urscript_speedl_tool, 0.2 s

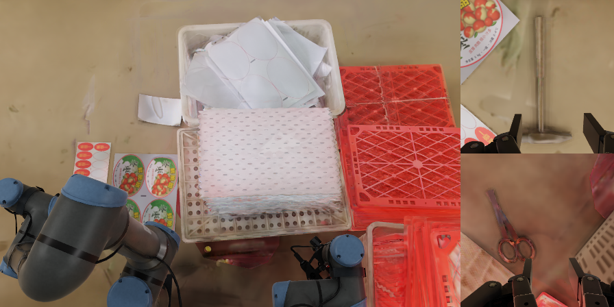R 281 1367 135, 0 100 2, -65 -1 76, 38. L -567 1418 270, 3 100 -4, -72 0 -70, 61. Camera 1588, 0 94 33, 100 0 0

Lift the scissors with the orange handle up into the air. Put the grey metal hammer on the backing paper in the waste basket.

speedl(in_tool([-0.068, -0.051, 0.230, -0.02, -0.04, -0.50]), a=5) # right
rq_move(168) # right
speedl(in_tool([-0.106, -0.018, 0.215, 0.00, -0.11, 0.00]), a=5) # left
rq_move(81) # left
